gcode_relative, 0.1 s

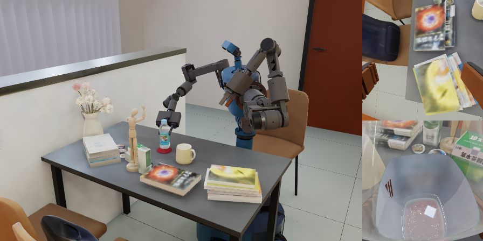R 450 46 111, 28 84 -47, 95 -32 -1, 54. L 214 482 413, 57 -1 -82, -53 -77 -36, 68. Camera 542 1773 815, -10 -93 -34, -99 11 0

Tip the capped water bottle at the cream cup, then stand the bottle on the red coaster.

T1 G91 G1 X0.4 Y-0.6 Z-1.3 A0.0 B0.0 C0.0 S13.0
